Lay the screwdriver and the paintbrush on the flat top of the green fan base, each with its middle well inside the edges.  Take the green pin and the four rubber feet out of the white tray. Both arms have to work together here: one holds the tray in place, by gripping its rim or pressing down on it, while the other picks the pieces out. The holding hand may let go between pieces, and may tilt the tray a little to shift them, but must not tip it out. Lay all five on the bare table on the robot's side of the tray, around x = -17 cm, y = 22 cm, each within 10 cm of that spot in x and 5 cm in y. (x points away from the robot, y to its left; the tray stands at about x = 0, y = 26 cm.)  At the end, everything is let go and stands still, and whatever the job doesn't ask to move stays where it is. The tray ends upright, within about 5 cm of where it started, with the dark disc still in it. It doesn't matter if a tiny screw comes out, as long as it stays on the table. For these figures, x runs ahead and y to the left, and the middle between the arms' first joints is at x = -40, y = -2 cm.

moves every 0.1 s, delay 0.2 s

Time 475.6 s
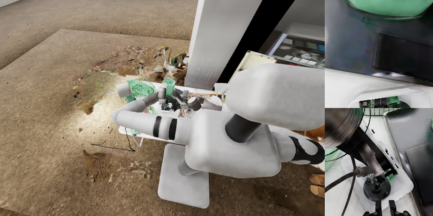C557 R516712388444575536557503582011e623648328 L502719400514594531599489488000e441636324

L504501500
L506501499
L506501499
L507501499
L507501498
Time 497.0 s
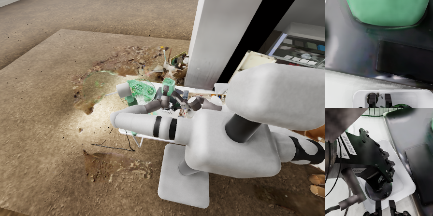C557 R516712388444575537557503582011e623648328 L501718402504584553599503486013e440636320

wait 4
L499502501
L499504502
L499504501
L500504500
L500503500
L500504499
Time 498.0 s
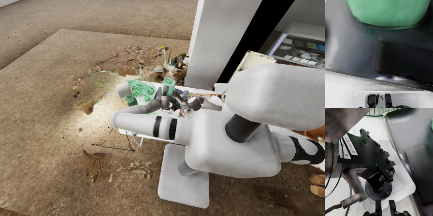C557 R516712388444575536557503582011e623648328 L501718402504584554599503486013e440637320

L500504499
L500504499
L500504499
L500504498
L500500500
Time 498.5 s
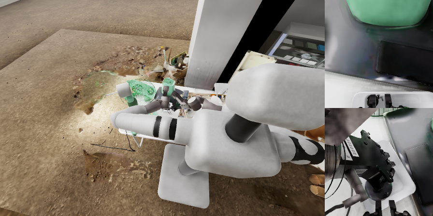C557 R516712388444575536557503582011e623648328 L501719402505584554599503486013e440637320

R501501499
R501501499
R501501499
R501501499
R501501499 L500501500
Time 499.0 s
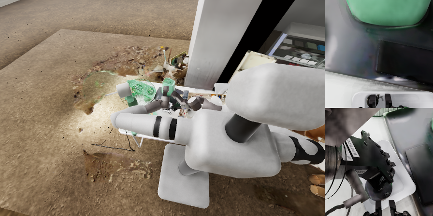C557 R516712388444575536557503582011e623648328 L501719402505584554599503486013e440637320

R501501499 L500503500
R501501499 L500503499
R501501499 L501502497
R501501499 L502502496
R501501499 L503502495
R501501499 L505502496
R501501499 L506503496
R501501499 L507503497
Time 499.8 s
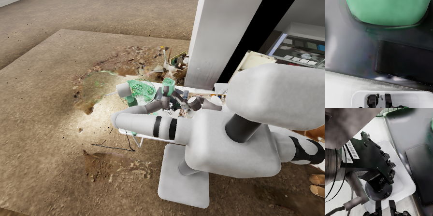C557 R516712388444575536557503582011e623648328 L502719402504584554599504487013e440638320

R501501499 L507503497
R501501499 L507503496
R501501499 L505503496
R501501499 L505502496
L504502496
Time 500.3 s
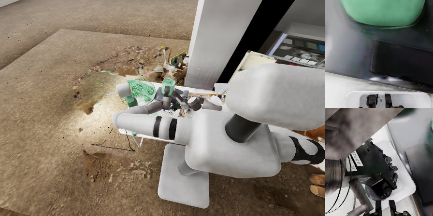C557 R516712388444575536557503582011e623648328 L503720402504584554599504487013e441639321

L503502496
L503502497
L502503497
L502503497
L500500500
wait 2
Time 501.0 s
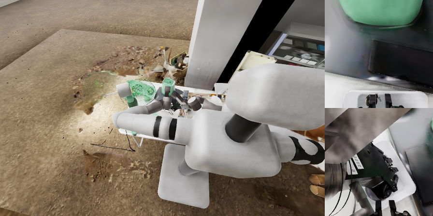C557 R516712388444575536557503582011e623648328 L504720402504584554599504487013e441639321

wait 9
L500500499
L501500499
R501501499 L501500498
L502501497
L502496497
L502492498
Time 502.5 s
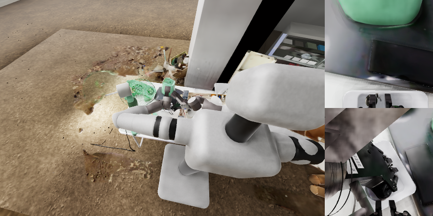C557 R516712388444575536557503582011e623648328 L504720402504584554599503487013e441639321

L499493500497499500511
L496495503493498500511
L496496505494498500507
L496496507494498500500
L496497504491498500500
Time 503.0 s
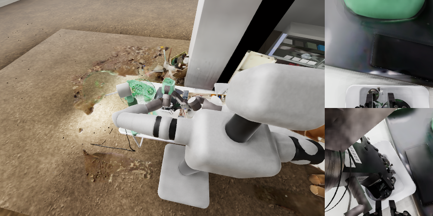C557 R516712388444575536557503582011e623648328 L503719400503588547599503488022e441638322

L496496507494498501500
L499496507
L502498503
L502498501
L502498501
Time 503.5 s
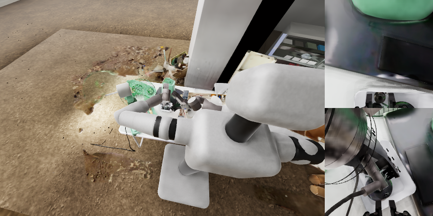C557 R516712388444575536557503582010e623648328 L501718401501593537599503490023e443639325

L502498501
L501499501
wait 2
L500502500503499501500
L499505499505499503500
R501501499 L499506496502499503500
R501501499 L500504496
L500503499
L500503499
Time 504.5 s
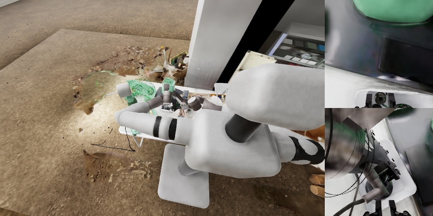C557 R516712388444575536557503582010e623648328 L501719402498591542599506492023e444640324

L499504499
L499505499
L500505498
L501504498
L500504498
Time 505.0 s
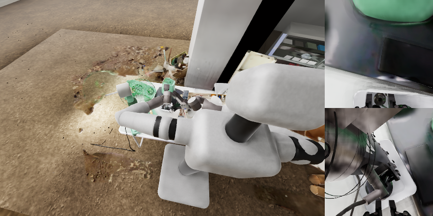C557 R516712388444575536557503582010e623648328 L501720402498591542600506492023e444640325

L499504498
L499504498
L499505498
L499506498
L500500500500500500500
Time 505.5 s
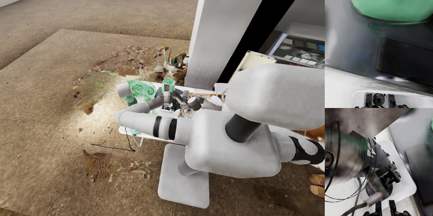C557 R516712388444575536557503582010e623648328 L501720402498591542600506492023e444641325

R501501499 L500500500
R501501499
R501501499
R501501499 L500501500500500498500
R501501499 L500502500499500495500
R501501499 L498501499499500497487
R501501499 L497501500500500499487
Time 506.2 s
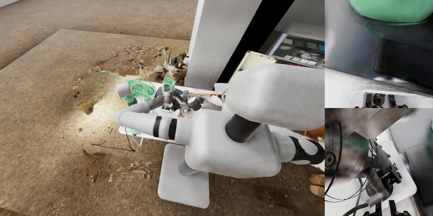C557 R516712388444575536557503582010e623648328 L502720402500591542600503492023e444640324

R501501499 L499501499500500500490
R501501499 L500501499500500500494
R501501499 L500501499500500500494
R501501499 L500501499500500499494
R501501499 L500500499
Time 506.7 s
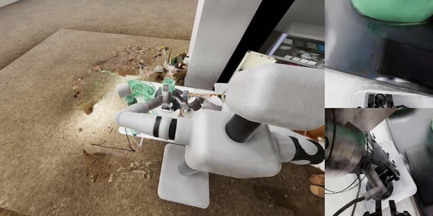C557 R516712388444575536557503582010e623648328 L501720402502591542600502492017e443640324

R501501499 L500500499
R501501499
R501501499
R501501499
R501501499
R501501499
R501501499
R501501499
R501501499
R501501499
R501501499 L500492500
R501501499 L501483500
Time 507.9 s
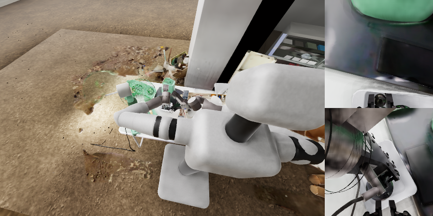C557 R516712388444575536557503582010e623648328 L501721402502591542600501492017e443639323

R501501499 L500470498500499499490
R501501499 L499462495
R501501499 L496472484500498496504
R501501499 L495486473498497493500
R501501499 L492496467497496494500
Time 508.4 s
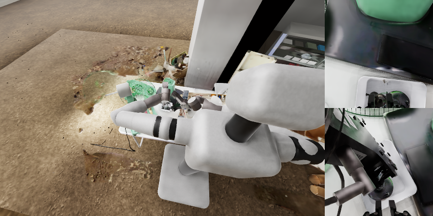C557 R516712388444575536557503582010e623648328 L501710398504591540600499494017e440634322

R501501499 L495499467497495496490
R501501499 L499503464497494497490
R501501499 L500504465497494497504
L502508464497494498500
R501501499 L504510465497493500490
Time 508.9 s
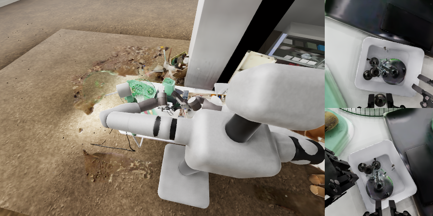C557 R516712388444575536557503582010e623648328 L500708382509593537599489504017e432625315

L505511465497493500490
L507515468497493499504
L505520469497493500500
L504522481498497500500
L503522492499500500490
